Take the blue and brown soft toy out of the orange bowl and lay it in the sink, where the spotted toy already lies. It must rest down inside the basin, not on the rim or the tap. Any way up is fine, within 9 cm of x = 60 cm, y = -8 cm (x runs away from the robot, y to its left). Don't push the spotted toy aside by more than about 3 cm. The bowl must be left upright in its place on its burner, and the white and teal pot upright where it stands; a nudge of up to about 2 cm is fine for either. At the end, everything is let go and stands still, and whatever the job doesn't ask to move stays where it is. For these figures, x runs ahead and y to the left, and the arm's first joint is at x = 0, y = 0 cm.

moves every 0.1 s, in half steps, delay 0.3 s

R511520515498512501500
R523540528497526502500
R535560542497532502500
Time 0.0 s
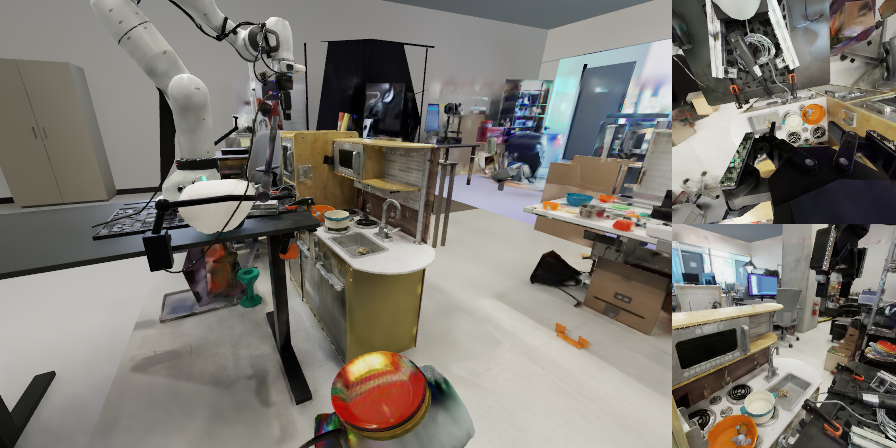C519 R452496559502600503474497597088e356398491

R546572552498534504500
R551578558498532504500
R543558547498524504500
R544558549498524504500
R546558550498526504500
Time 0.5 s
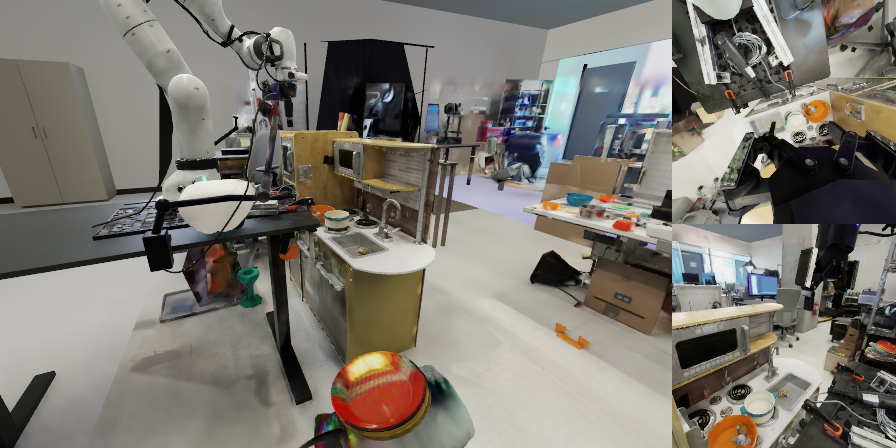C519 R455504563502600502488499599088e363396496

R553566553497528502500
R544554542497522502500
R545560543497522502472
R547562547497524502472
R550570552497528502476
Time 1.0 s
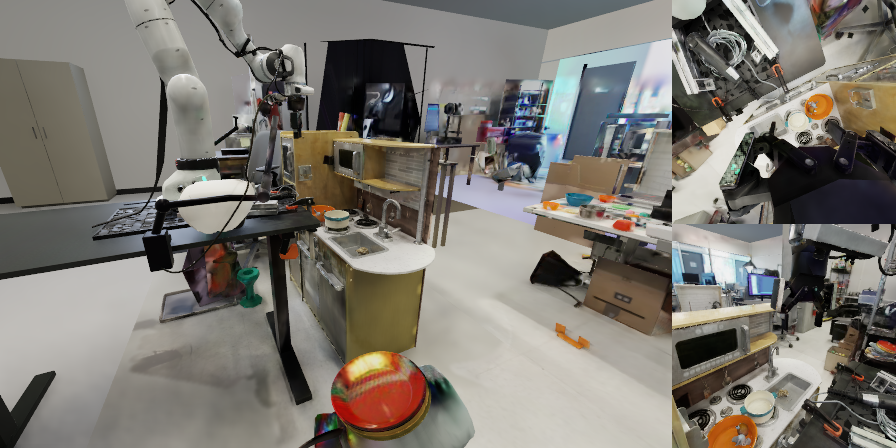C519 R461515571499600501503499600088e378393505

R541556544498522501485
R542562545498524501494
R543566547498526501500
R545574551497528502500
R538560543499522503500
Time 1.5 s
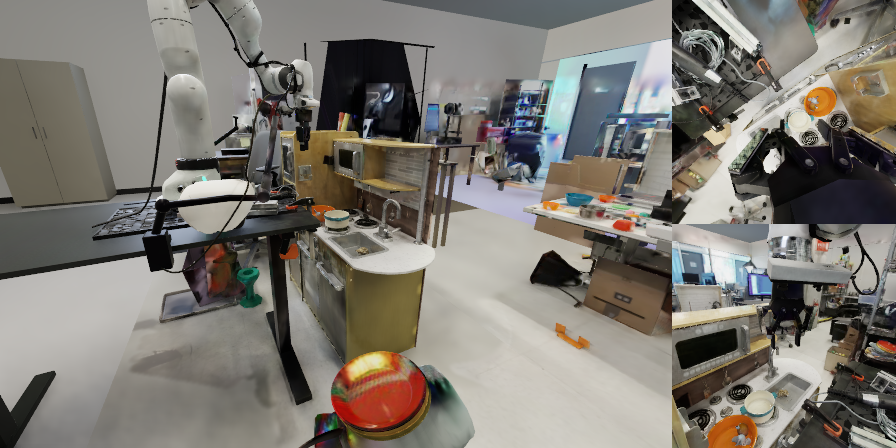C519 R467526578498600499516501599061e395395513

R537566546499522503500
R540570546498524501500
R544578549498528501500
R537564541498522501500
R537570541498522501500
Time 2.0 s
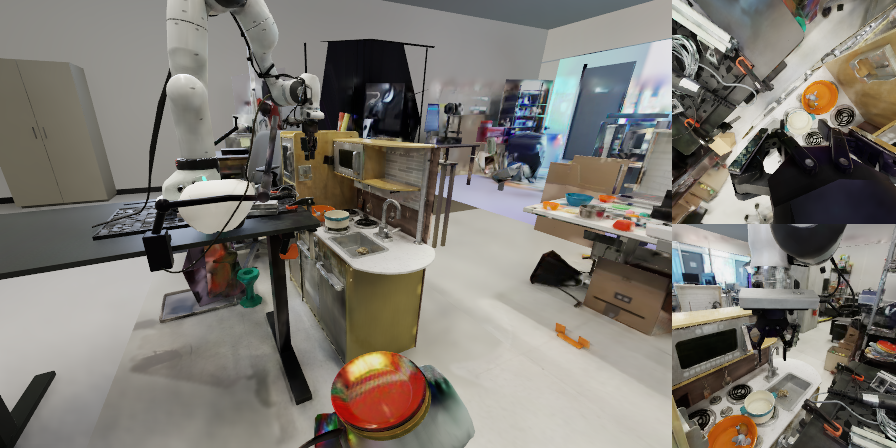C519 R472538585496600498530503595061e410400519

R537574541497524499500
R542580545496528500500
R533566539497522499500
R535572538497522499500
R537576537497524499500
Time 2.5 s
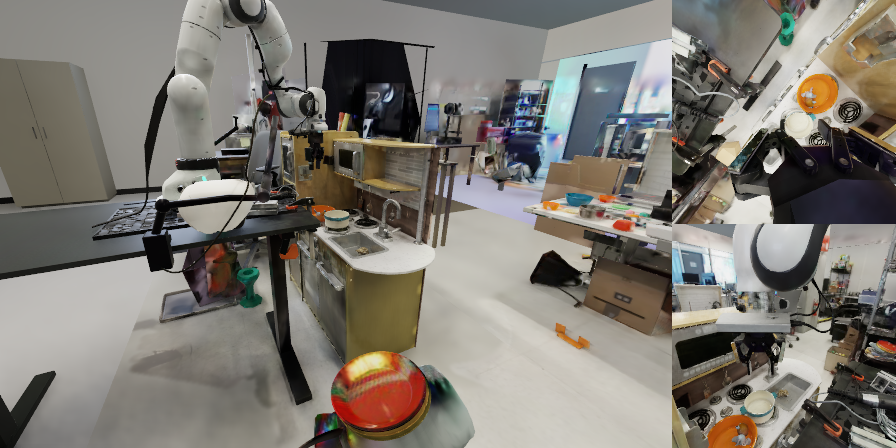C519 R476550591494600497543505590061e422408525

R538586538496528500500
R532570532497522499500
R532576532496522498500
R532580532496524498500
R533584534496526498500
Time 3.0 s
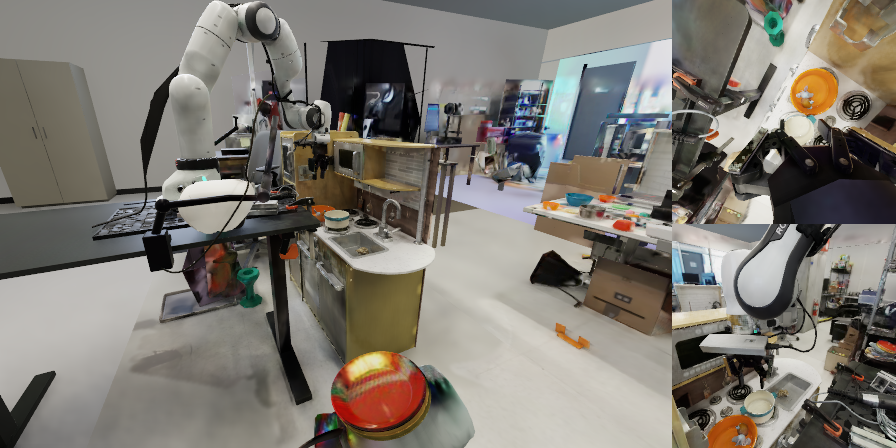C519 R480563597492600497556507583061e431417533

R528570530496522498500
R526566526497520499500
R523558524497518499500
R521550520499516498500
R519544517499514498500
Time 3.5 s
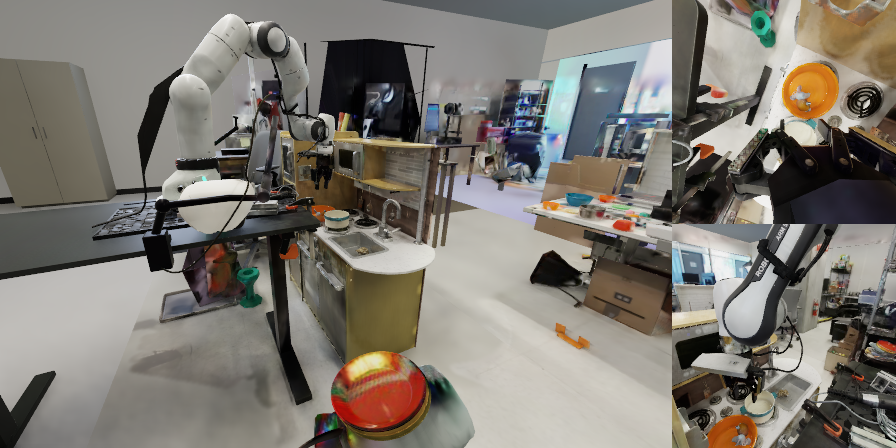C519 R483576602490599496566509575061e437428540

R516538516499514498500
R514530513499512498500
R512526514499512498500
R511522512499510498500
R510522510499510498500
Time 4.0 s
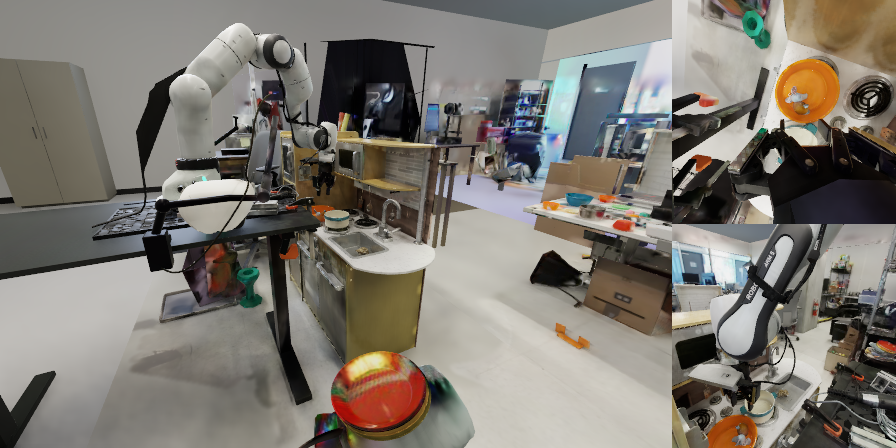C519 R485585604490599496571510569061e440436543

R512522509499510498500
R511518507499508498500
R510512506499506498500
R507508505
R506504503
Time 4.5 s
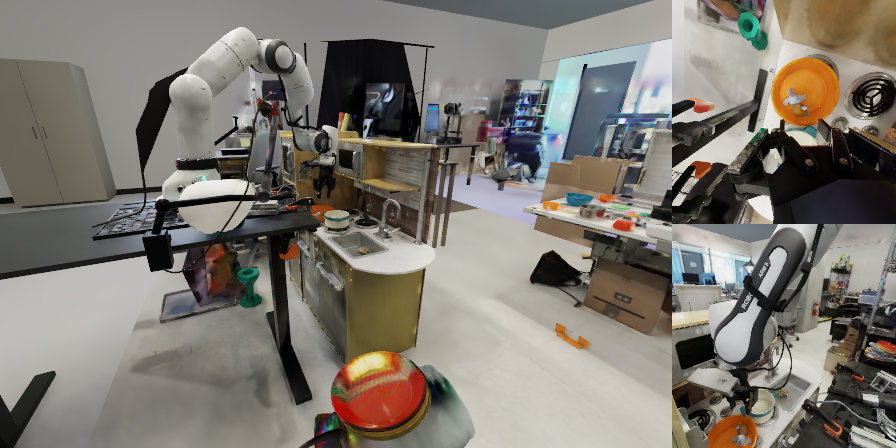C519 R486588606489599496574511566061e441439545

R506502503
R506502503
R505502502
hold
hold
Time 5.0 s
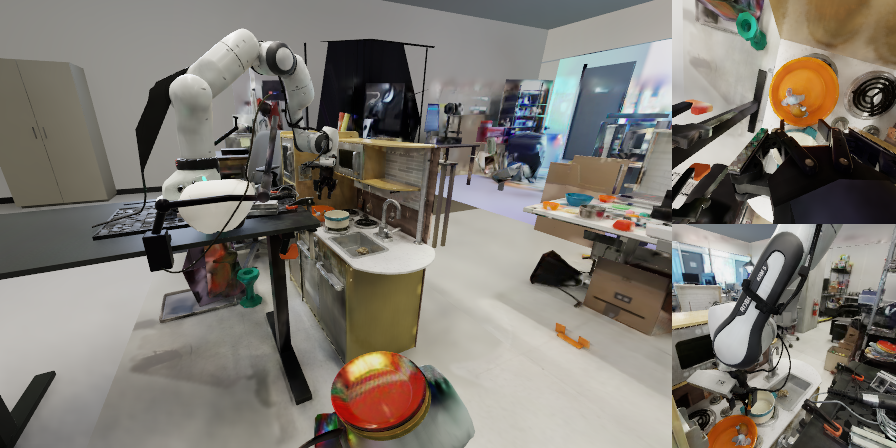C519 R486589606489599496575511565061e441440546

hold
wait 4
R500528504
R501558506
R502564508
R498582505
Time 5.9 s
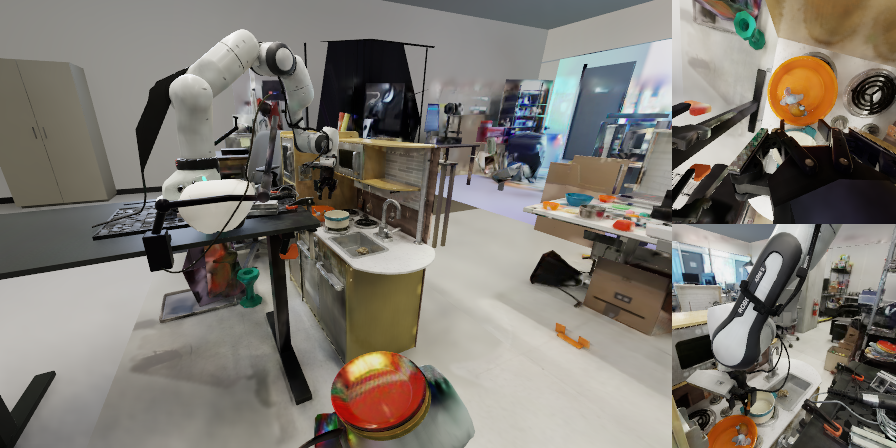C519 R487590606490599496576510564061e441441547

R498590504
R498586504
R499580503
R500562504
R503548505
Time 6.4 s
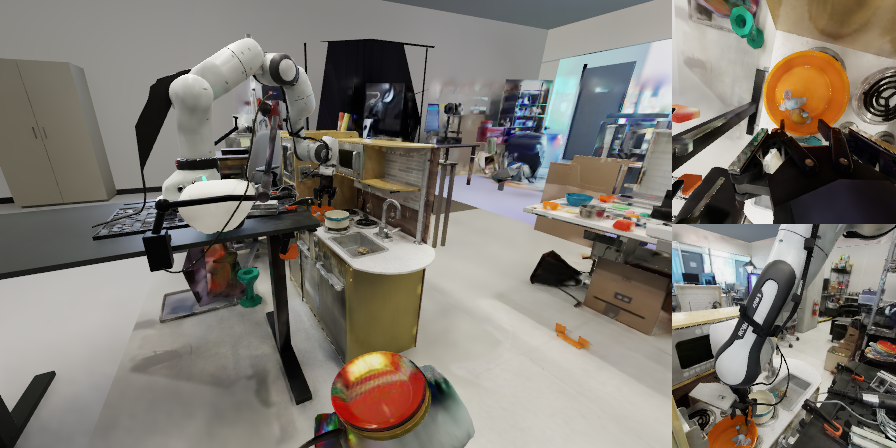C519 R486602606490599496576511564061e443449549

R503530505
R503518505
R503508505500500500460
R504502502500500500460
R504500502500500500460
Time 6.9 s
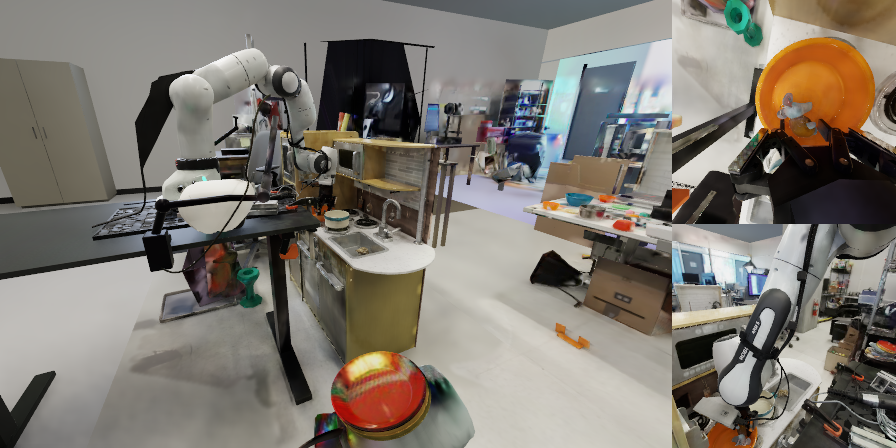C519 R485613606490599496576511564061e444458552

R501500502500500500460
R500500500500498500461
R499500498500498500466
R499500498500498500466
R499500498500498500466
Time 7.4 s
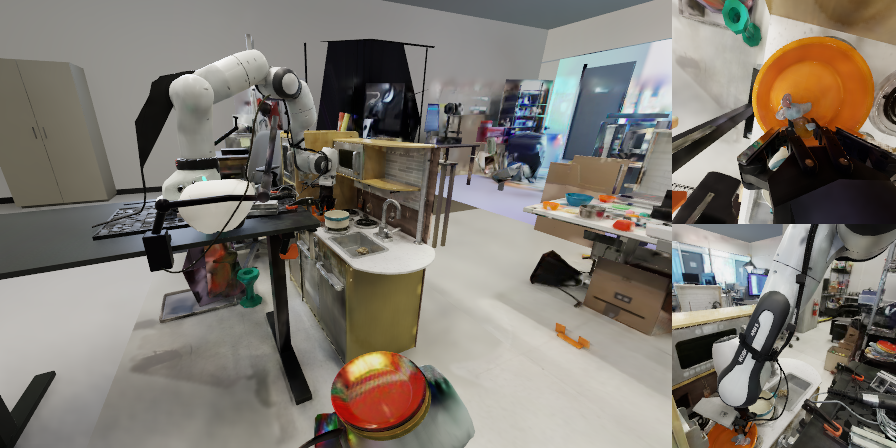C519 R486613607490599496576510564034e444459552

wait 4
R498484501
R496468505
R496436505
R495404503
R495380491
R492366474
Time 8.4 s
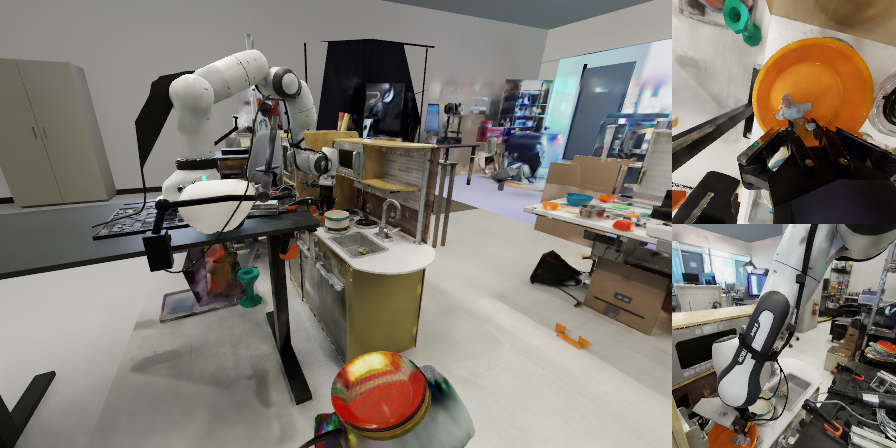C519 R486613607490599496576510565034e444458552

R494364457496502505490
R497368442496502505490
R494404444497500506490
R488438454497500506490
R480466468497500506490
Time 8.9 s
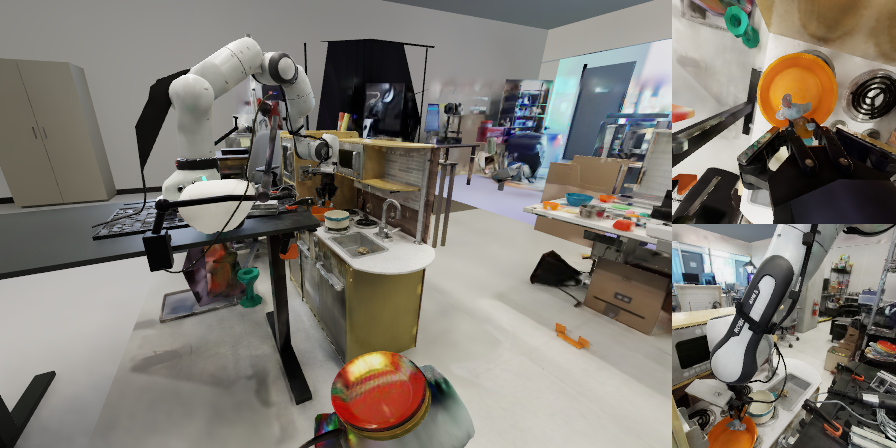C519 R489596608493600497576507565034e441447550

R477482479498500505490
R478488485
R482486489
R487484493
R491484496
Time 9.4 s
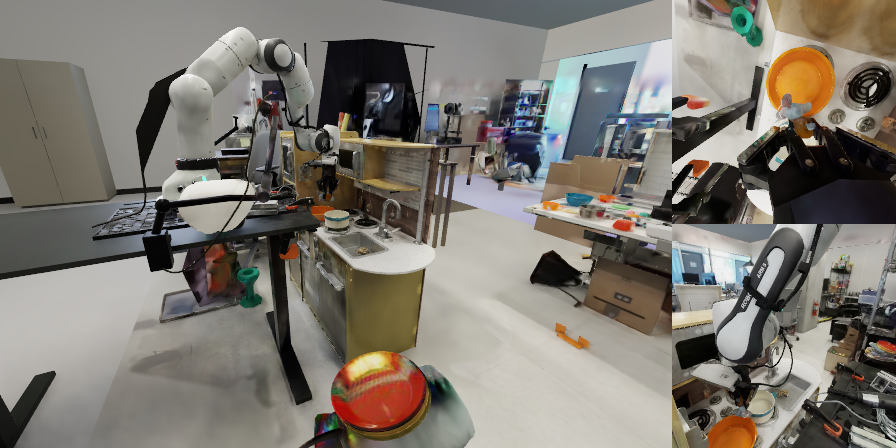C519 R490588603492600496576509565034e440438546

R494488497
R496494498
hold
R500504500
R501506502
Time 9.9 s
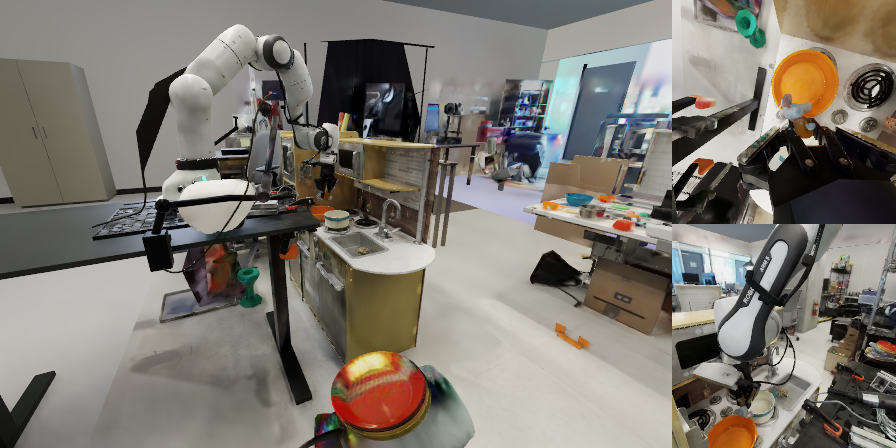C519 R488585602490599496576510565034e439436545

R502504503
R502504503
R504504502
R504504502
R504504502
R504504502
R513504479
R523504455501498497490
R533504428
R538502409
R541498401502498495490
R529492429502498492490
